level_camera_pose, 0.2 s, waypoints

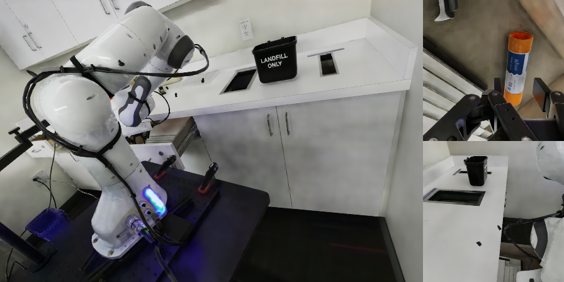R -567 481 950, -29 95 15, -89 -21 -40, 41. Camera 374, -16 51 84, 95 30 0
R358620487471595515411479460041

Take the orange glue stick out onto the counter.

R354628490470594515411478460041
